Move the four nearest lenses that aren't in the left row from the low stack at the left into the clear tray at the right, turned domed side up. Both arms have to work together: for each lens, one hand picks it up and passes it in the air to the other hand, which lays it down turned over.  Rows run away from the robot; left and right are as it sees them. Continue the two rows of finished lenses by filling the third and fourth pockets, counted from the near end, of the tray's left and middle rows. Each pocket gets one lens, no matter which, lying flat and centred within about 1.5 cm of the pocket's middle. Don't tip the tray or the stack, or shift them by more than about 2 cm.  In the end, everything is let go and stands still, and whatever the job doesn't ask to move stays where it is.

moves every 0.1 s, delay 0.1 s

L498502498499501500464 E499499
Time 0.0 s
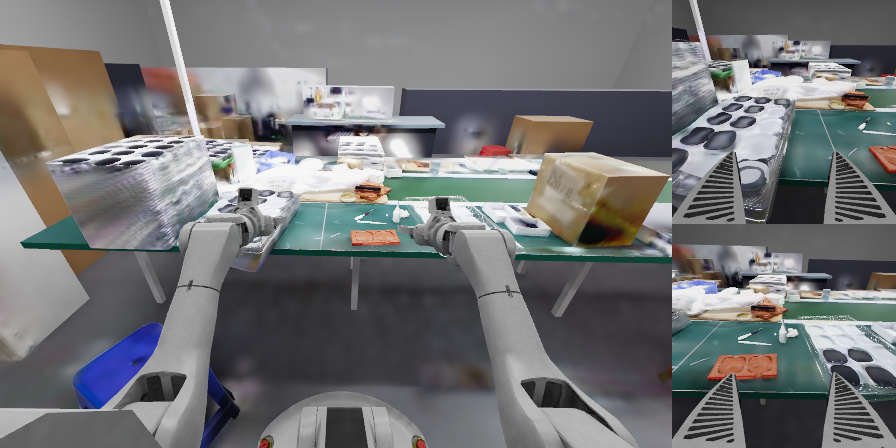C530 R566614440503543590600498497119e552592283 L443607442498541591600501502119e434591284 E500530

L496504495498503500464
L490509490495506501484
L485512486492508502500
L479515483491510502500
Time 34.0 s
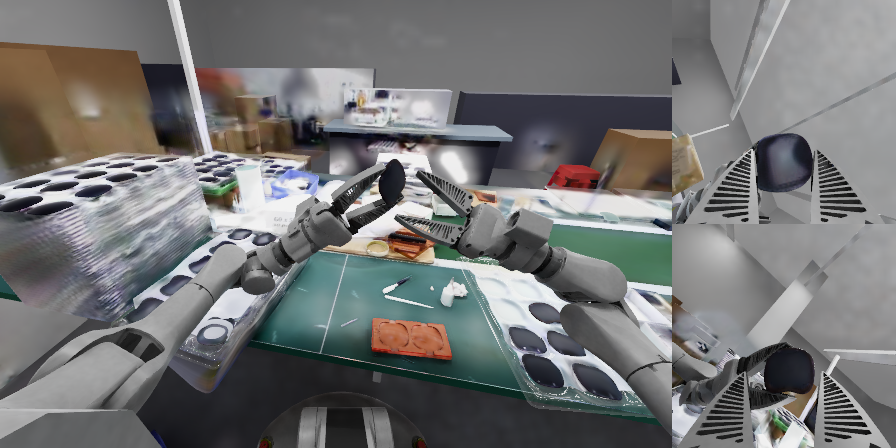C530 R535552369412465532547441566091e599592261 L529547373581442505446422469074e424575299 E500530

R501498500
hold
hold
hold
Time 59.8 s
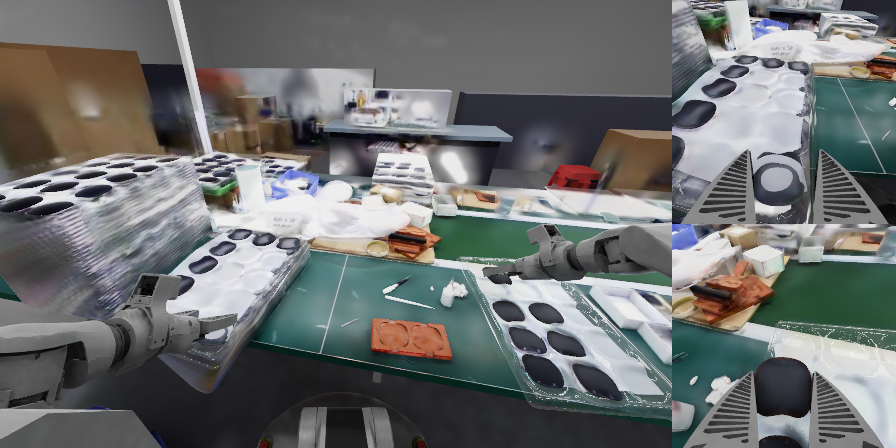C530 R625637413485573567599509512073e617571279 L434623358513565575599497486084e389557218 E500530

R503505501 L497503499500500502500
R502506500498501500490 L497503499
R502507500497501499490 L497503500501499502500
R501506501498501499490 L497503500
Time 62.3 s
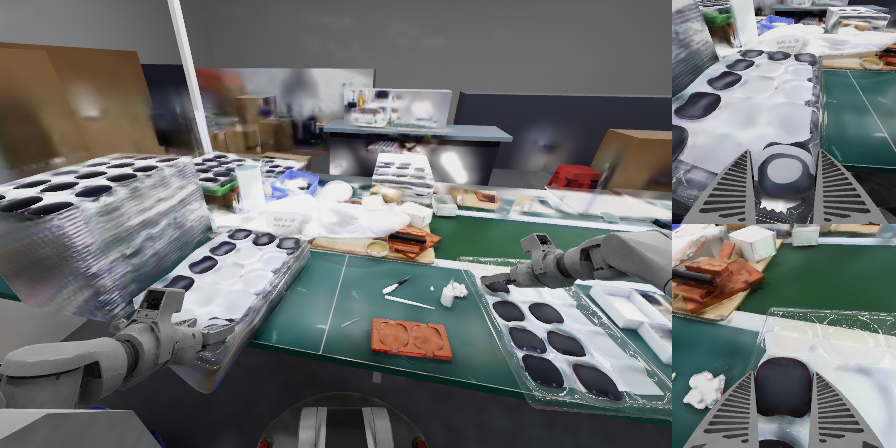C530 R626646414487575565599509509073e613572283 L432630358508565576599501488084e390558218 E500530

R499504499 L502503499
R499503500 L502504499
L501504500
L501504500
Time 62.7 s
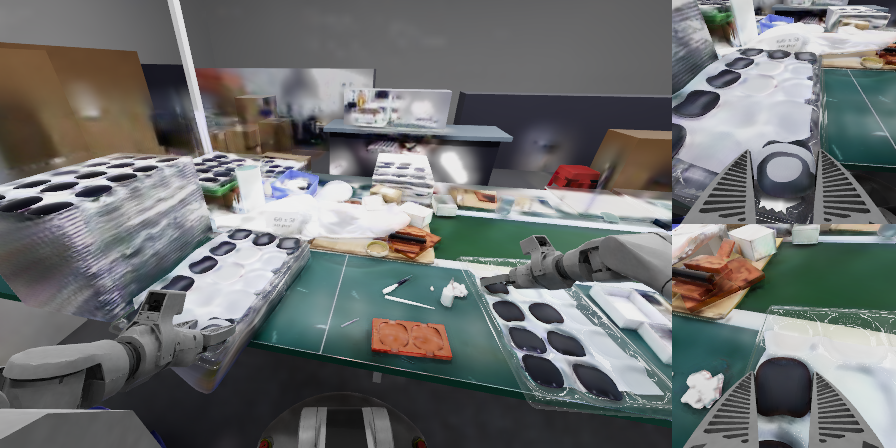C530 R626647414487575564599509509073e613573283 L432631358508565576599501488084e390558218 E500530

L501503500
L501502500
L501502500
L501502500
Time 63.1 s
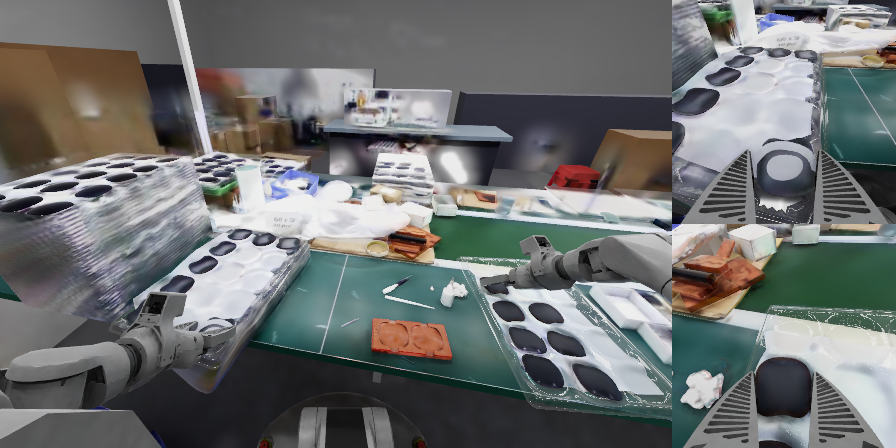C530 R626647414487575565599509509073e613573283 L432632358508565576599501488084e390558218 E500530

L501502499
L502503499
L502503499
R500500500 L500500500
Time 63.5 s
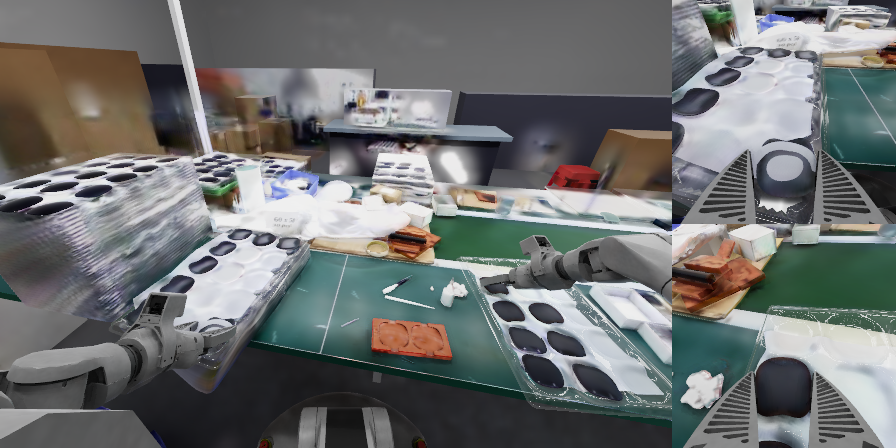C530 R626647414487575565599509509073e613573283 L432632358508565576599501488084e390559218 E500530

hold
hold
L502501499
L502501499
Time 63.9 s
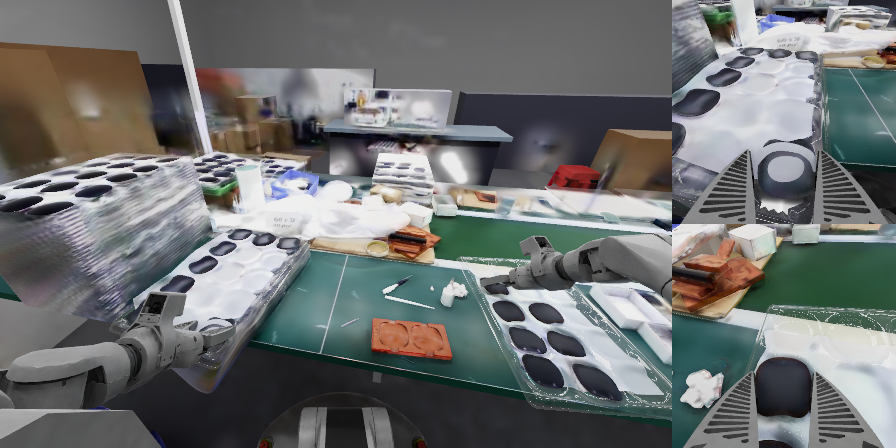C530 R626648414487575564599509509073e613573283 L432632358509565576599501488084e390558218 E500530

hold
R500499500500500500514 L500501499500500500477
R500499500500500500510 L500501500501500500477
R500500500500500500507 L500500500501500500488
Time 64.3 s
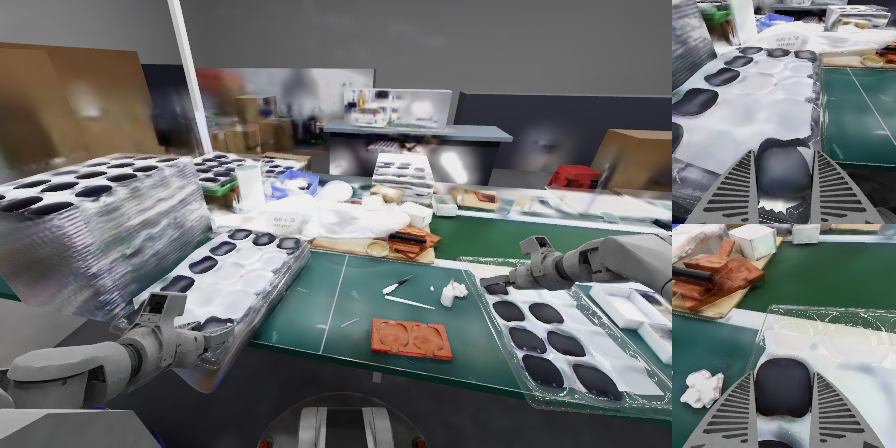C530 R626648414487575564599509509078e613573283 L432632358509565576599501488075e390558218 E500530

L500501499500500500488
L500501499500500500488
hold
R500495500 L500494500
R500490500 L501488500
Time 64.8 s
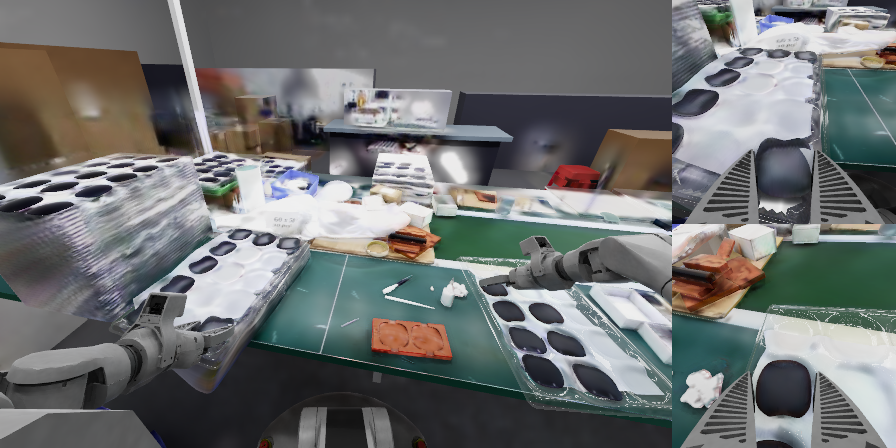C530 R626648414487575564599509509081e613573283 L432632358509564576599501488074e390558218 E500530

R499477500504497500500 L507477501499502494490
R497468500508495501500 L512470502499505489490
R492464494511492501500 L520468504499508486490
R486462490513490501500 L526470504498509484490
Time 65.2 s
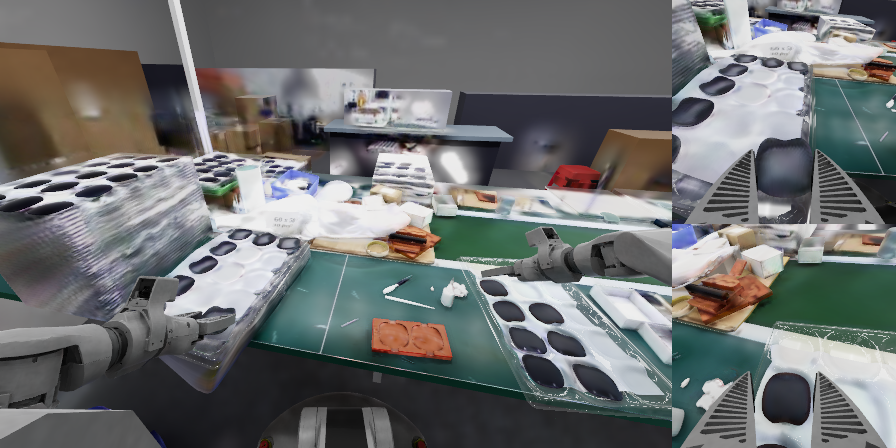C530 R624634415482568571598508517081e617571276 L437621359523564574597487481074e389556218 E500530

R479467485513490500511 L529470506498509483490
R473472481513490501511 L531472507498509483490
R466478478513489501506 L531472508498508484490e496506521
R464481477512489501500 L531472508498508484490e497507523
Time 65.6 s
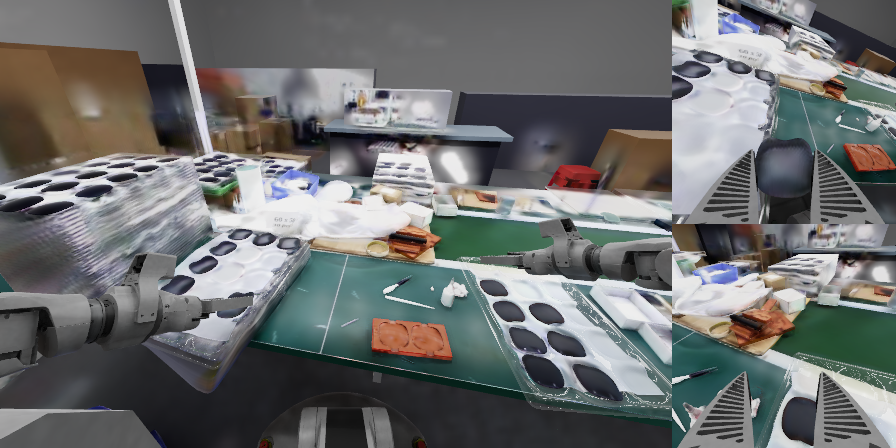C530 R615617411471551581595503532091e622571261 L450610360547558567588462471074e387555224 E500530

R462481477512489501500 L533471509499509483490
R463479478513489501500 L532471509499509483490
R463479478513489501500e491513472 L531471508498508483490
R464477479513490502500e489514476 L531471509498508483490
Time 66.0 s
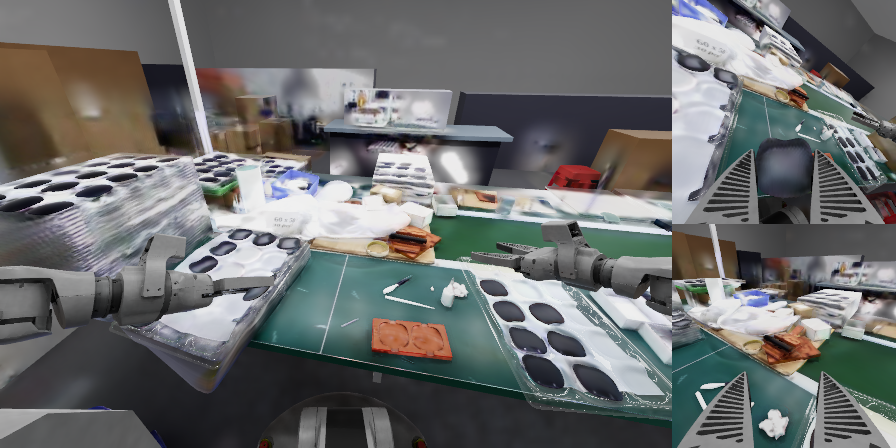C530 R602608404459537583589498545091e622573250 L463600362566547559573443463074e386557232 E500530

R464475480514490502500 L531470509499509483490
R464473481515490502500 L530469510500508483490
R465471482514490502500 L530468511499508483490
R466471482514490501500 L530467511499508483490
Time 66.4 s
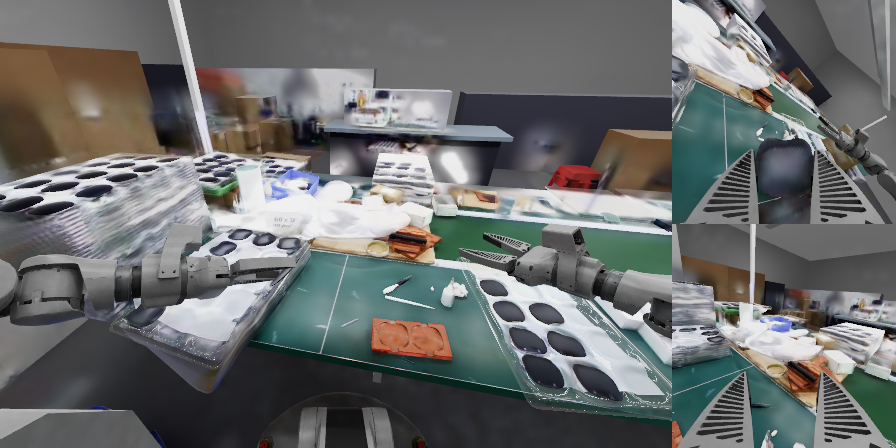C530 R588597396446519582582489556091e618578243 L477591363583529547551425458074e385558244 E500530

R466470482515490501500 L529465512500508483490e509516533
R465471482515490502500 L530466510500508483490e512519533
R467469483515490502500 L532466510500508482490
R468467484515490501500 L531466510499508482490
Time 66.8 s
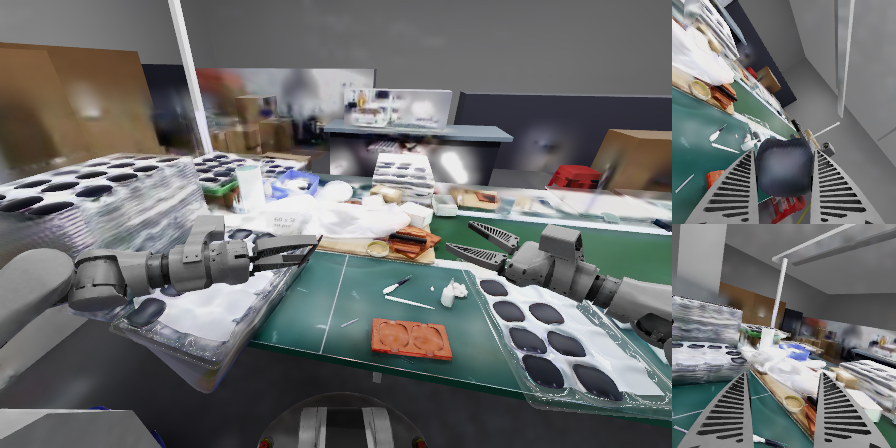C530 R572584387432499574572477566091e613583242 L492578366594505534521413456074e390565260 E500530

R468467485515491501500 L531466510499508482490
R468467485515491502500e483514513 L532466510499508482490
R468467484515490502500e482514516 L532467509499508483490
R468466485516490502500 L532467509499508482490
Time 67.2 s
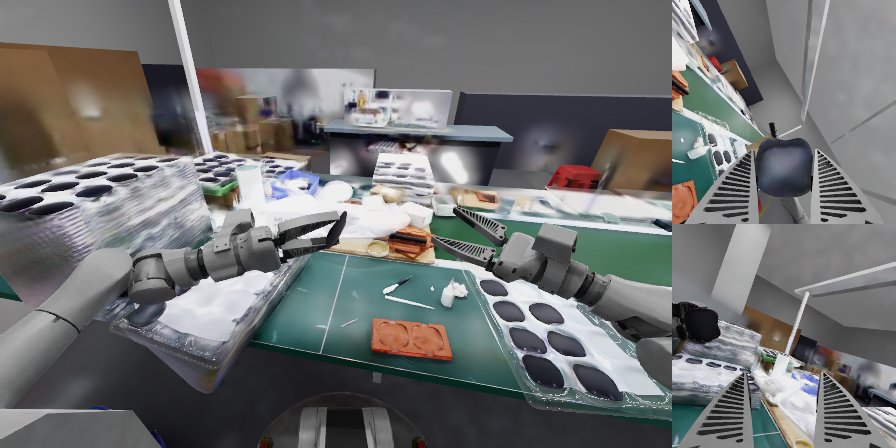C530 R559574381424486563563466569091e609587245 L504569368596485524497410457074e397571272 E500530

R468466485516491501500 L532468508499508482490
R468466485516491501500 L533468508499508482490
R470468485515491502500 L532469507499508482490
R472469486514491502500 L531469507499508483490
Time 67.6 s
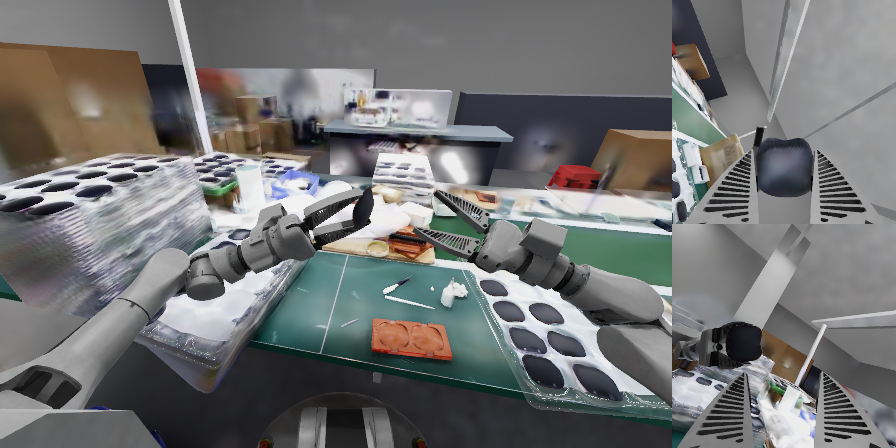C530 R544561373415472545553450569091e602591254 L519556371590459512465414463074e410575287 E500530

R477473489512493501500 L526473508499507485490
R483476491510495501500 L522476507499505488490
R489483494506496501500 L515484506500503492490
R493489496504497501500e506496507 L510490504500502495490
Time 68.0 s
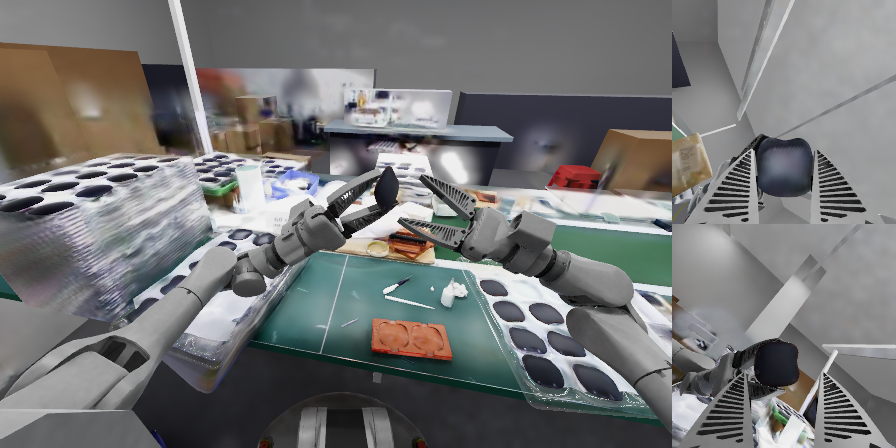C530 R536553369412467533547442566091e599592260 L528548373583444505448420469074e421576297 E500530

R498493499e507496503 L504494503
R503495501 L501497501
R503496501
R502496501
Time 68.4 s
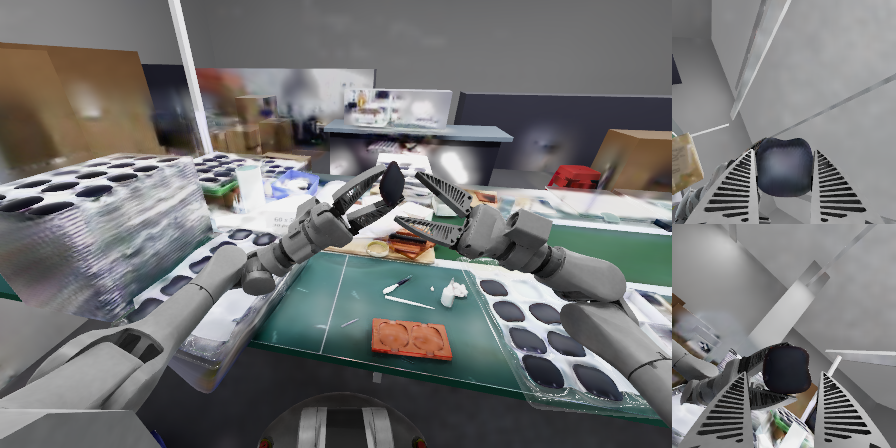C530 R535552368411466531546441566091e600591262 L529547373582442505446421470074e423575299 E500530

R502496501
R502496501
R502498500
hold
hold
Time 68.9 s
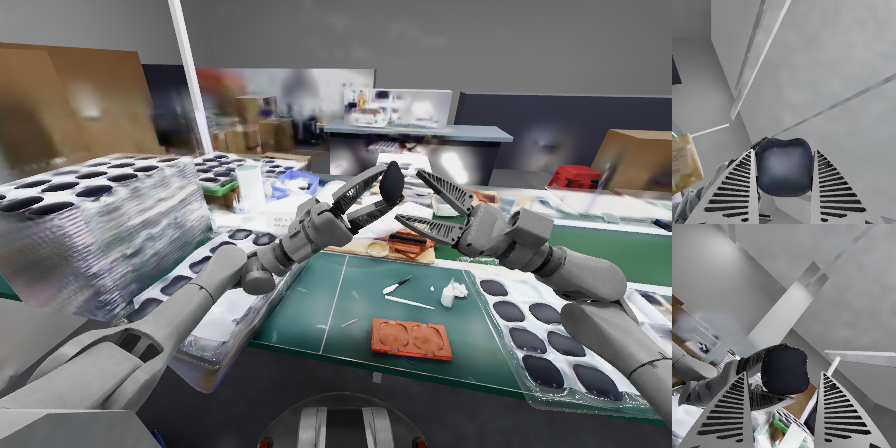C530 R535552369412465531547441566091e600591262 L529547373582442505446421469074e423575299 E500530

hold
R496497501
R491494503501500501500
R483492504501499501500
R480490505501499502500
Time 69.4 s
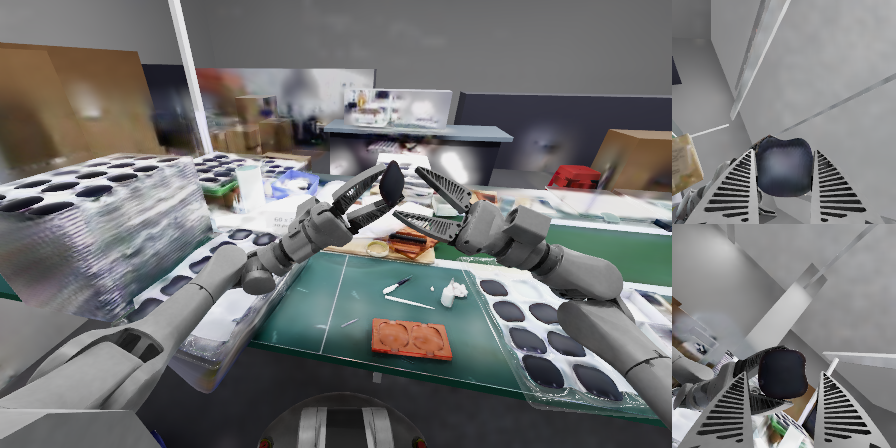C530 R532549370412463531548441565091e599591263 L529547373582442505446421469074e423575299 E500530

R484492503
R488495502e500499505
R493498501500499500471e502498503
R497501500501499499471
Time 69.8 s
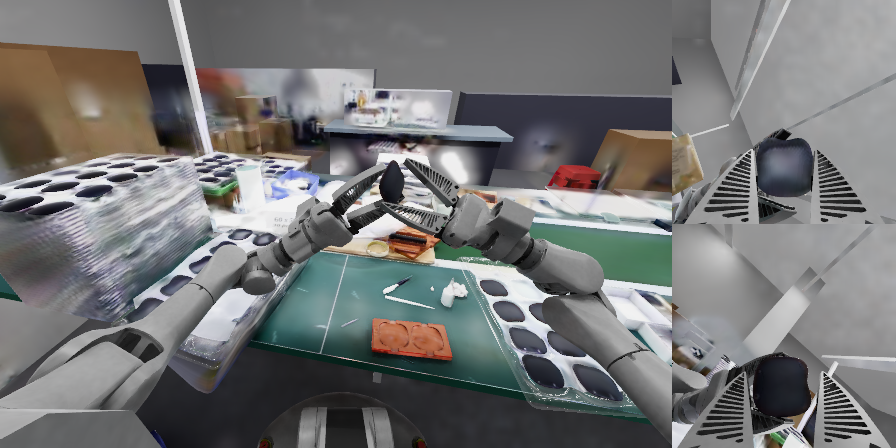C530 R528547371413462530548441565075e598592264 L529547373582442505446421469074e423575299 E500530

R499500500501500500488
R500500500500500500491
R500500500500500500491
R500500500500500500491
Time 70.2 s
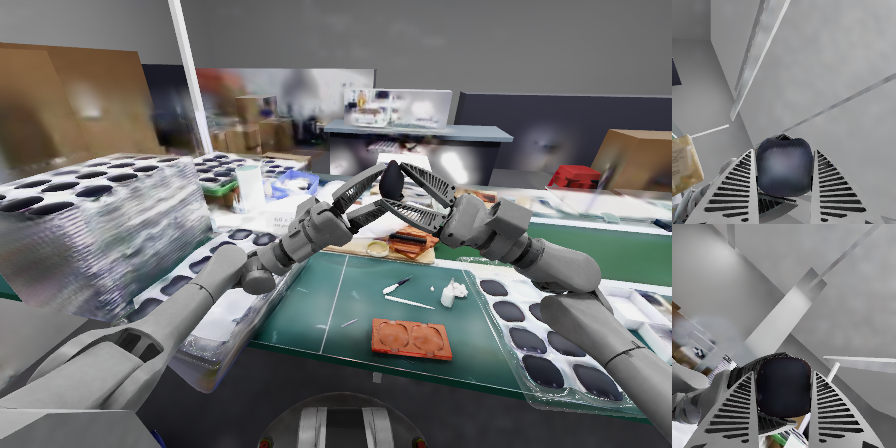C530 R527547371413461530548441565073e598592265 L529547374581442505446422469074e423575299 E500530

L500500499500500500514
L500500499500500500511
R505501498 L500501500500500500508
R510502496499501500490
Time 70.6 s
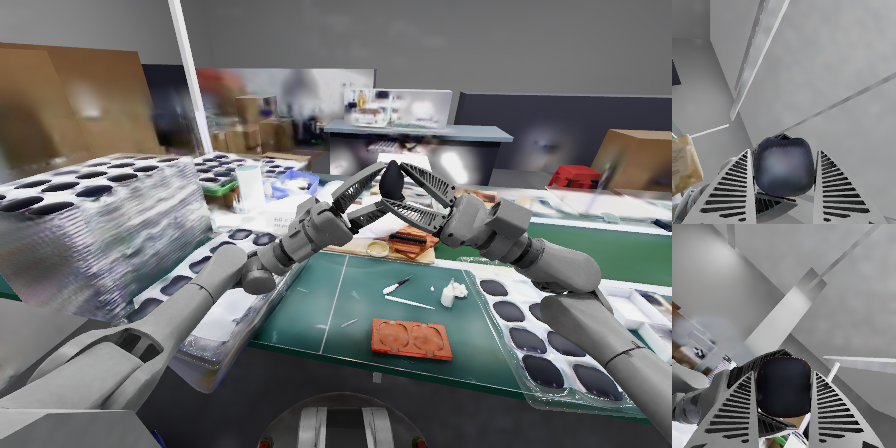C530 R528546371413461530548441565073e599591264 L529547373581442505446422469083e423575299 E500530

R520509499495503499490 L499501502
R526516502492505498490 L498500502
R528522506490507498490 L497501502
R527524507489507499490 L497502503
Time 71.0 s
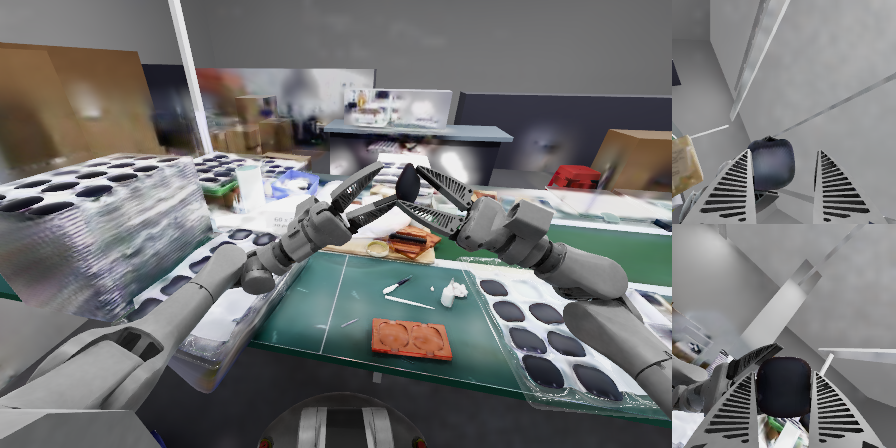C530 R538550372415465539552445565073e603590258 L528547374581442505446422469083e423575300 E500530

R526525507489506499490 L496502504
R526525508490506499490 L495502504501500501500
R526524509490506499490 L494503503501499503500
R526524509489507498490 L494502503501499503500
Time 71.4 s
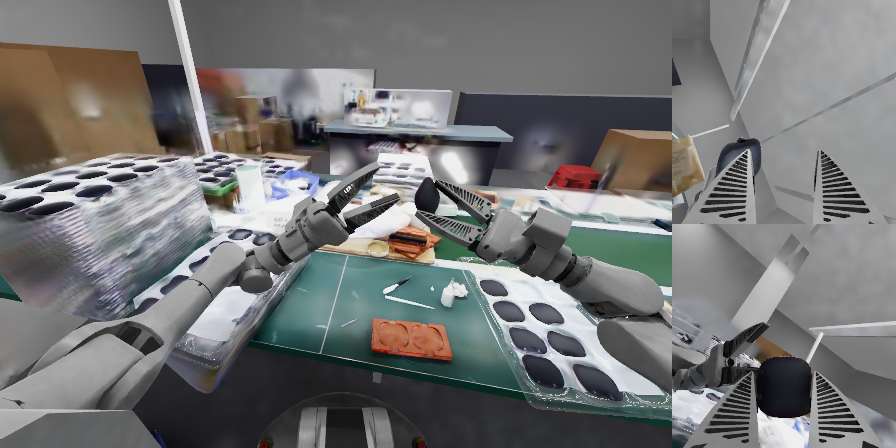C530 R550558376419472551558453567073e608587251 L527548376582444505448421468083e423573301 E500530

R527524509489507498490 L493502503501499503500
R525525508489506499490 L492503503501498503500
R526524508489506499490 L492504503501498504500
R526524508490507499490 L492505502501499504500e488494498
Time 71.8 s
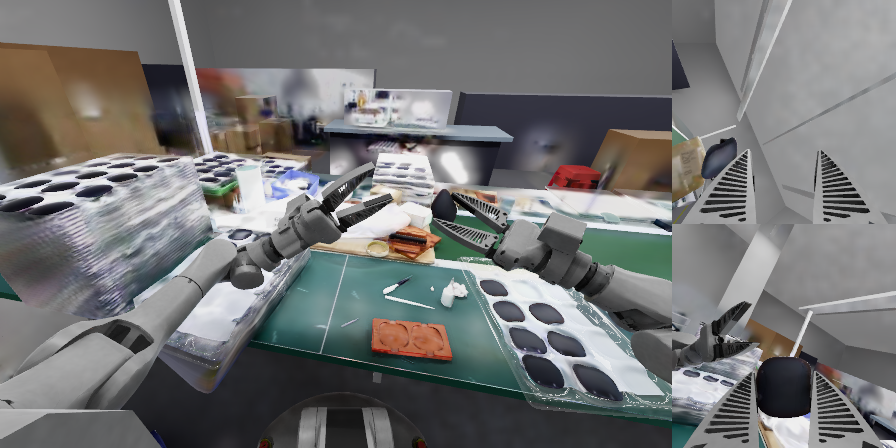C530 R561566380424481562564462567073e612584245 L524549377585447506452419466083e420572300 E500530

R526524508490507499490 L491504501501499504500
R526525508489506499490 L490503502501498504500
R526524509489506499490 L490503503501497504500
R527524509490507498490e504495493 L491505501501498504500
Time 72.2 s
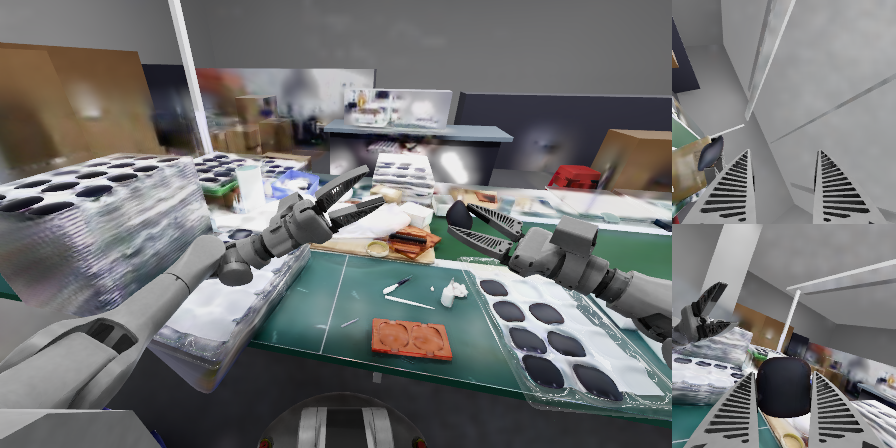C530 R572574384430491571570470565073e615581241 L520551377587452507458417464083e416570299 E500530

R527524508490507498490e503496493 L491505500501499504500
R525525508490507499490 L491505500501498504500
R525525508489506499490 L491506500501498504500
R526524508489506499490 L492506500501499504500
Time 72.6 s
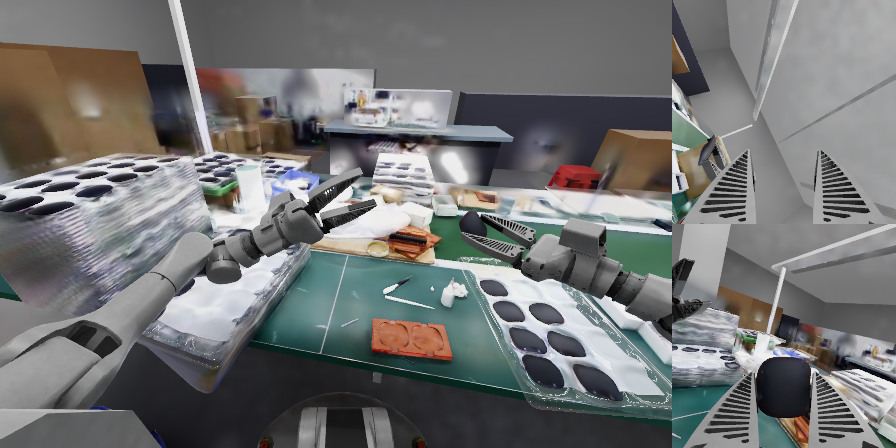C530 R583582388438502578576477561073e617578239 L517553377590457509463415461083e412570297 E500530

R528523509490507498490 L492505500501498504500
R528524509490507498490 L491504500501498504500
R528524508490507499490 L491505499501499504500e489493495
R529524508490507499490 L491505499501498504500
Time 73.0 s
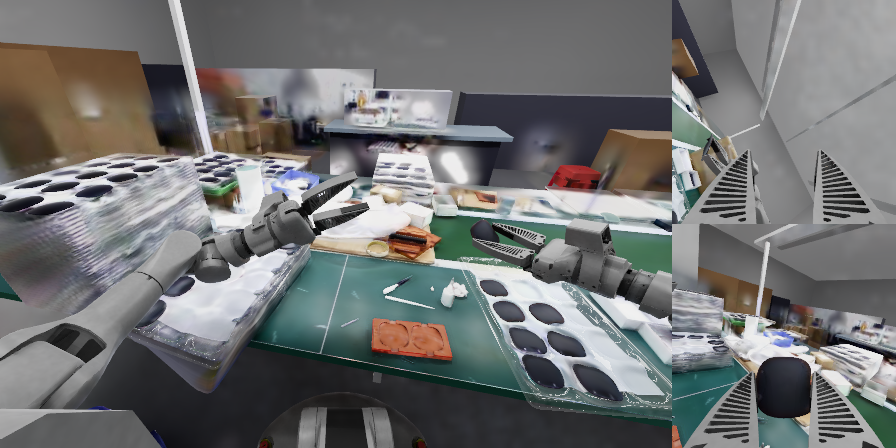C530 R593589392445513582580482557072e620575240 L514554377592461510468414460083e409569295 E500530

R529523508490507499490 L491504500502498504500
R529522509490507499490 L491505500501498503500
R529521510490507499490 L491505500501498504500
R528520510490507499490 L491505500501498504500
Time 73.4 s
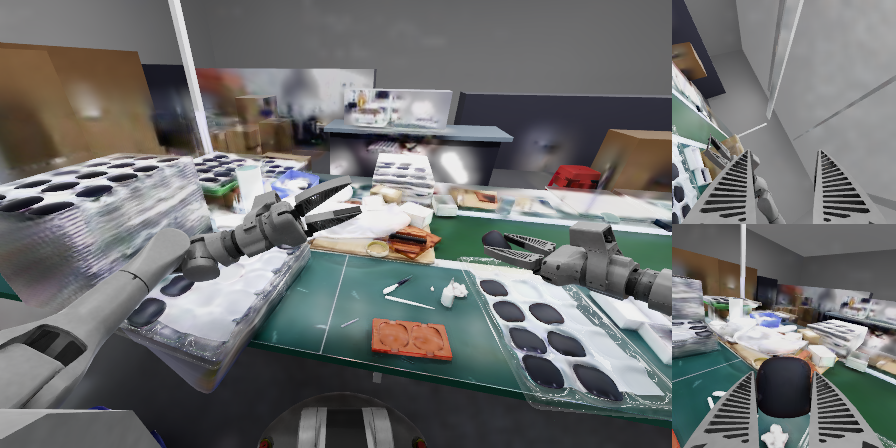C530 R607599397455526585586489549072e623572242 L511556377594467511474413458083e405567292 E500530

R528521509490507499490 L491505500501498504500
R528520510490507498490e502498515 L492505499501498504500
R528519510491507498490e501498517 L492505499501498503500
R529519510491507499490 L491505499501499503500e490492495
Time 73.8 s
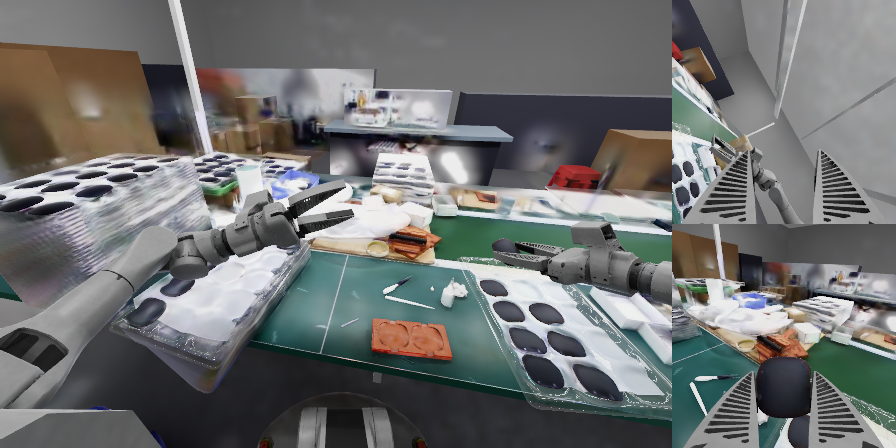C530 R618607401464539585591494542072e624570248 L507558376595471513480413456083e402565290 E500530

R530519510490507499490 L492505500501498504500e490491496
R530516511491507499490 L491501501502498503500
R529515512492507498490 L492503500502498503500
R529514512491507498490 L493504500501498503500
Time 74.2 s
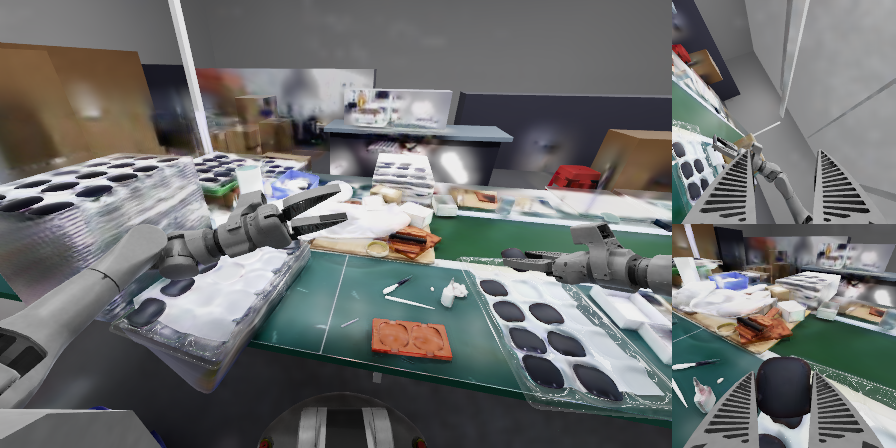C530 R629616404473551582594497533072e625568256 L504560376596475514484413454083e399563288 E500530

R530513512491507499490 L494504500501499503500
R532511513492508499490 L495503500501499502500
R531512513492508498490 L495502501
R529513513492507498490 L495502501501499502500
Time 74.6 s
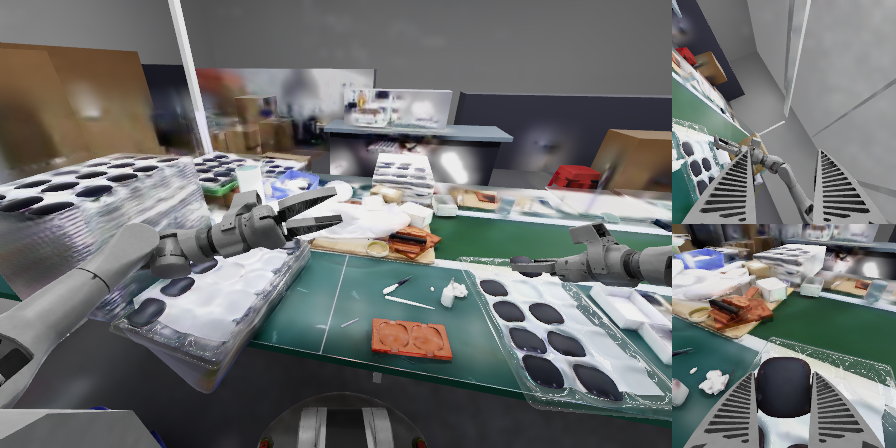C530 R640625408482562576597500524072e624566267 L503561375596478515487412453083e397562286 E500530

R524515512493507499490 L496502501
R518513511494506500490 L497502501500499502500
R512511508495504500490 L498502501
R507509506496504500490
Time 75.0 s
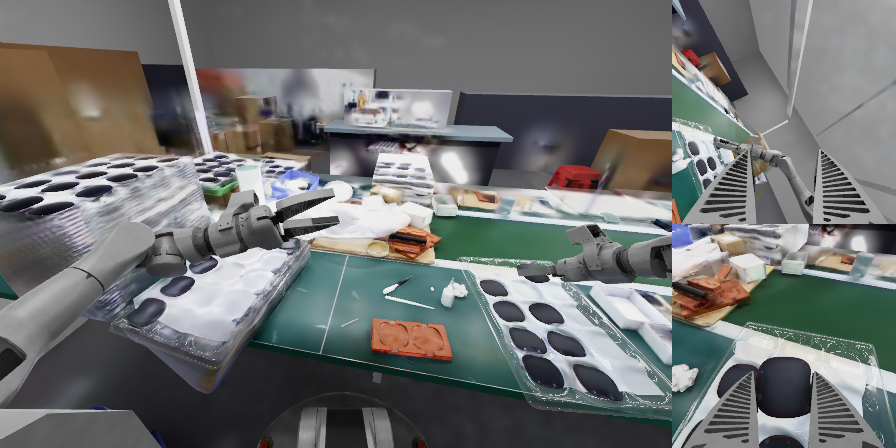C530 R648632410488569571599500517072e621566276 L501562376597480516490412453083e397561286 E500530

R504511504496503499490 L499500499
R503513502497503499490
R503509502498502500490 L499500500
R502510499497502500490
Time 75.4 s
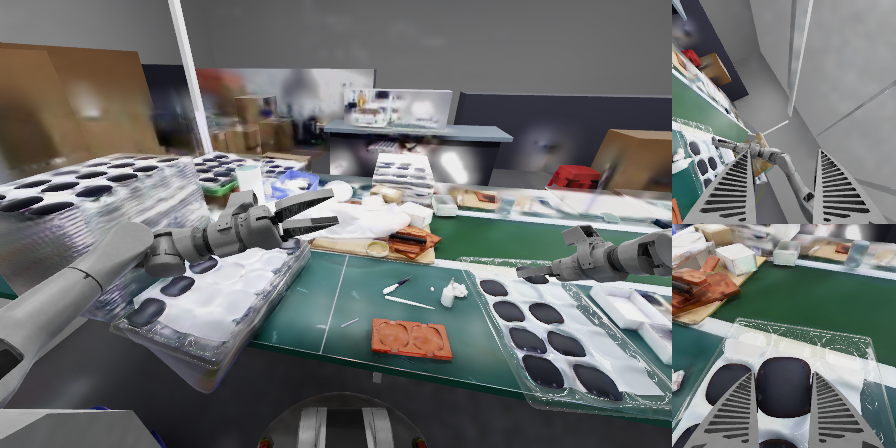C530 R650636412492572569599500512072e619566282 L501562376597480516490412453083e396561285 E500530

R502507500497502500490
R501507500 L499500500501499501500
R501507499498501499490
R501508498
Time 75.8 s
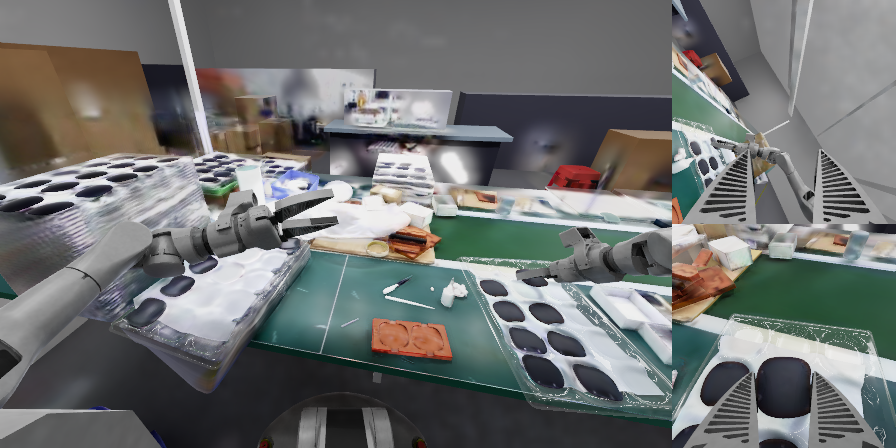C530 R650639412493574567599500510072e617566285 L501562376597481516491412453083e396561285 E500530

R501507498498501500490 L499500501
R501505499
R500502499
R499502498
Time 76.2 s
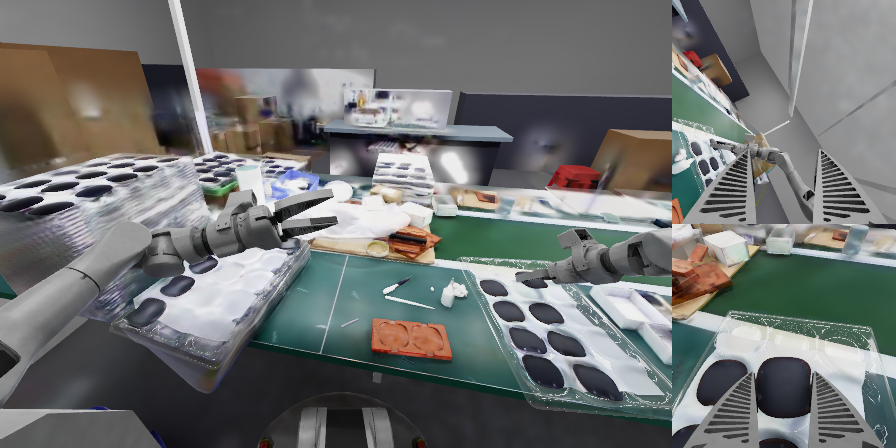C530 R651640413494575566600500509072e617566286 L501562376597481517491413452083e396561285 E500530

R499502498
R500502498
R500502499
hold
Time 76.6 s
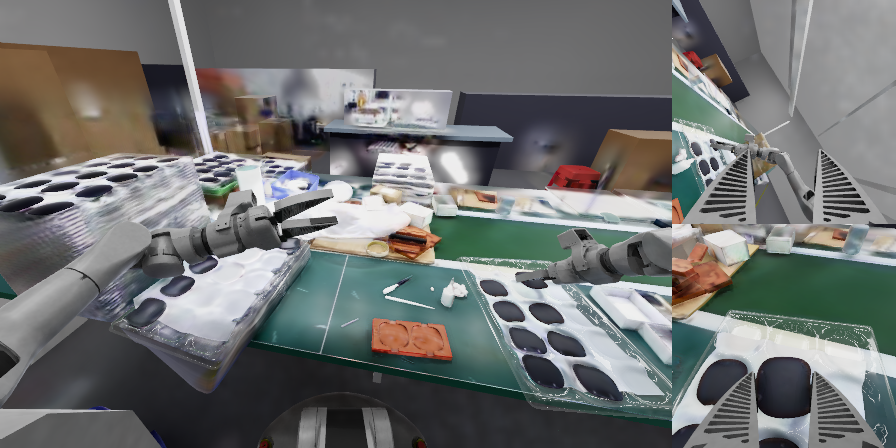C530 R651640412494575566600500509072e616566286 L501562376597481517491413452083e396561285 E500530

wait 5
R500504500
R500508499
R500511501
R500513501
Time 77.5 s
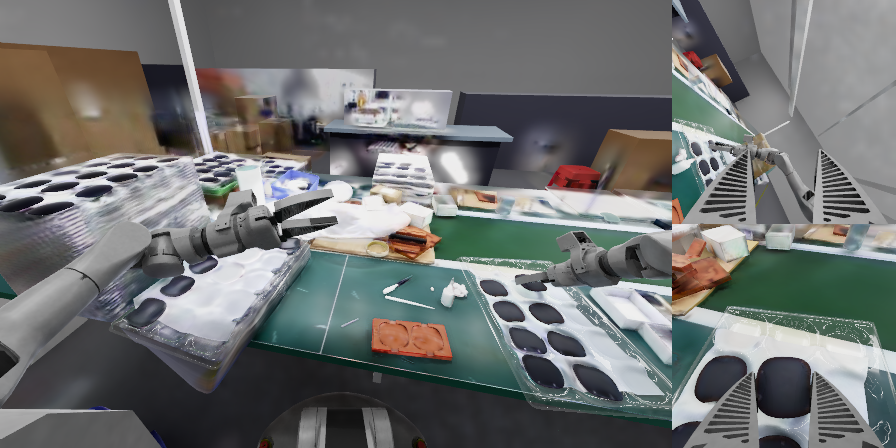C530 R651644411494576565600500509072e616567286 L501562376597481517491413452083e396561285 E500530

R499511502
R499508503
R499505503
R499502502
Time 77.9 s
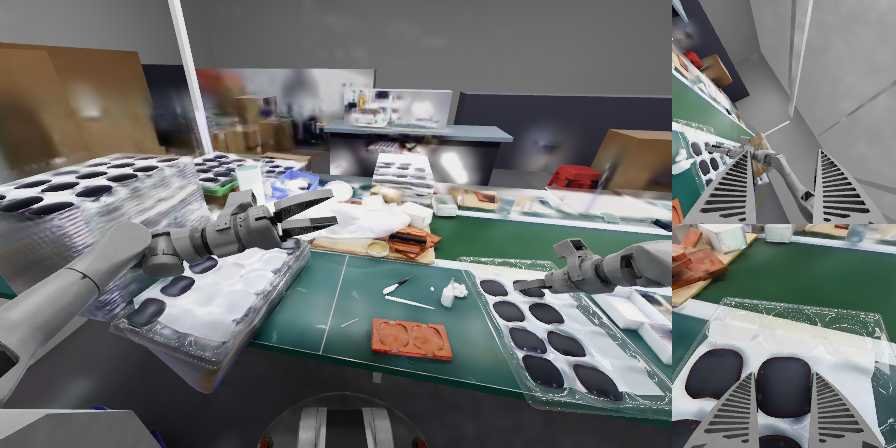C530 R651648411494576565600500509072e614568287 L501562376597481517491413452083e396561285 E500530

R500500502500500500514
R500499502500500499510
R500498502501500500507
hold
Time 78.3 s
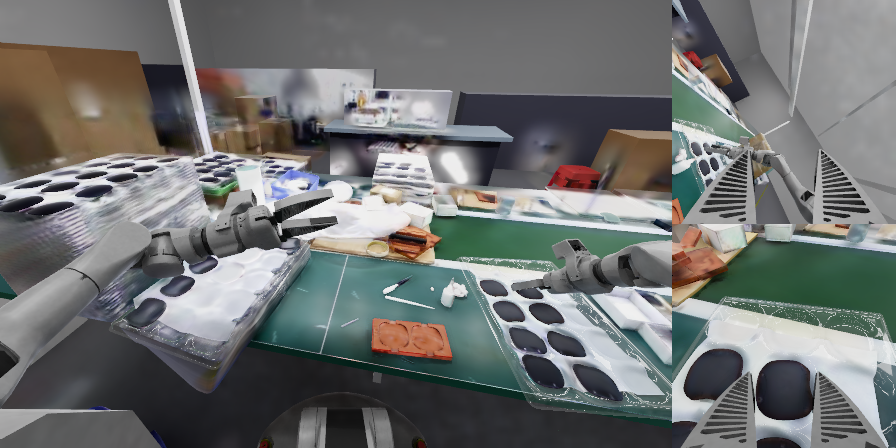C530 R651649412494576565600500509081e614568288 L501562376597481517491413452083e396561285 E500530

hold
hold
R500493500
R499487500
R499475490
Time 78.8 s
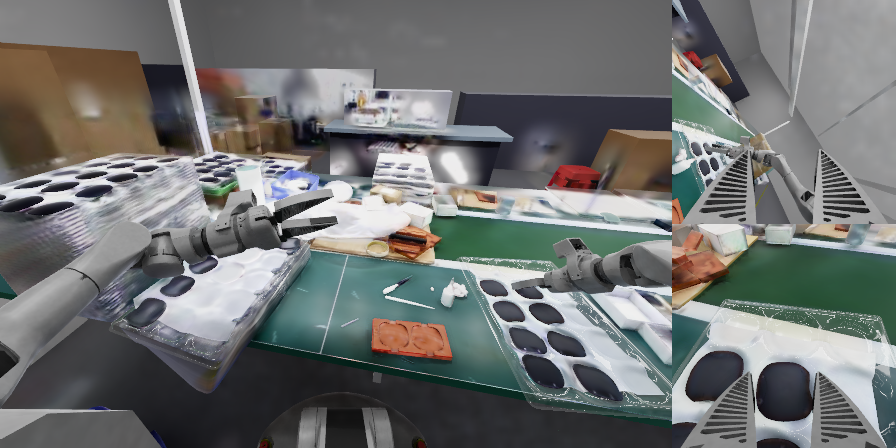C530 R650646412494575565600500509081e616567285 L501562376597481517491413452083e396561285 E500530

R499466481
R501466466
R499470457
R499481456497499498500
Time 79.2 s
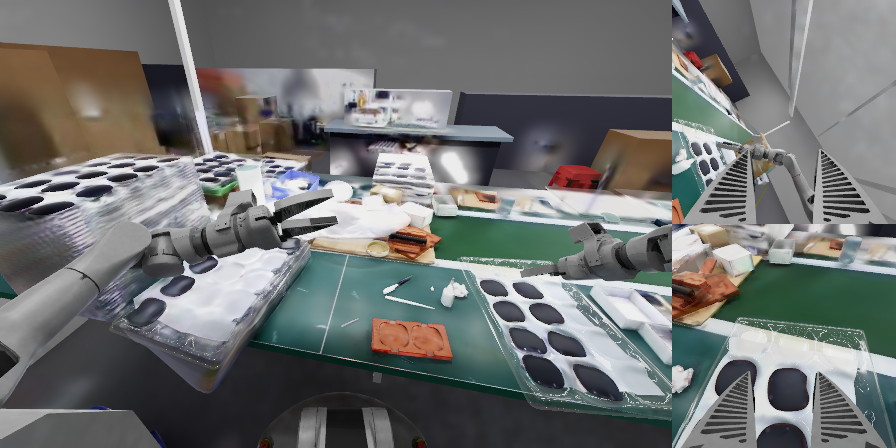C530 R650629406493574567600502508081e622564276 L501562376597481517491413452083e396561285 E500530

R498491460496499498500
R498498471496499498500
R498503480497500499500e500504488
R499503489e498506495
